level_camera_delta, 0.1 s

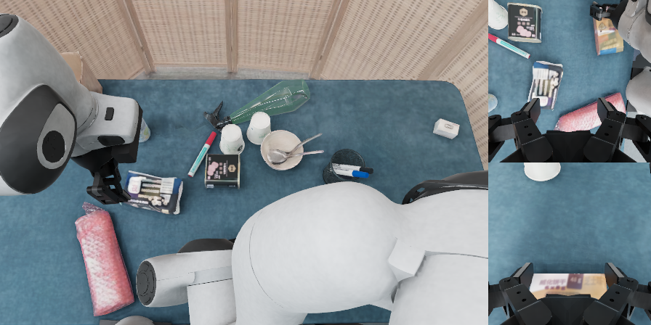R 36 821 43, 58 81 11, 18 0 -98, 85. L -211 561 189, 11 99 -12, 4 -12 -99, 70. Camera 848, 1 93 37, 100 -1 0

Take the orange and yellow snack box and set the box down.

R499507500500500500500 L500500500500500500501
